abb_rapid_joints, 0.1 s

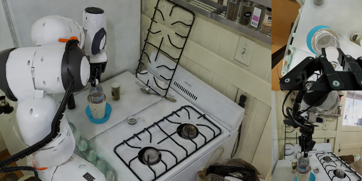R joints 8 -7 28 -130 10 126 109, 403 321 239, -1 9 -100, 98 18 1, 27. Camera -265 -505 1084, 57 51 -65, 67 -75 0
MoveAbsJ [8.0,-6.8,28.0,-129.7,9.8,125.8,108.9], vmax, fine, tool0;
g_MoveTo 27.4;

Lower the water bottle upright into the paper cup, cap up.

MoveAbsJ [7.9,-6.8,28.0,-130.0,9.4,125.7,109.2], vmax, fine, tool0;
g_MoveTo 14.8;
